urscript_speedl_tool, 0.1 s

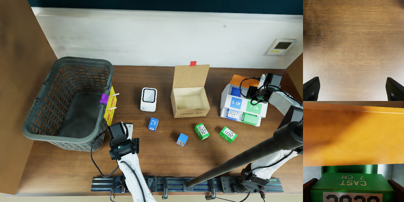R 627 814 576, 31 78 55, 94 -15 -32, 77. L -84 836 285, -1 91 42, 100 0 2, 75. Camera 940, 3 84 54, 100 -4 0

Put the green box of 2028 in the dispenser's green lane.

speedl(in_tool([-0.005, -0.007, 0.039, -0.04, 0.00, -0.01]), a=5) # right
rq_move(84) # right
speedl(in_tool([0.000, 0.000, 0.000, 0.00, 0.00, 0.00]), a=5) # left
rq_move(61) # left
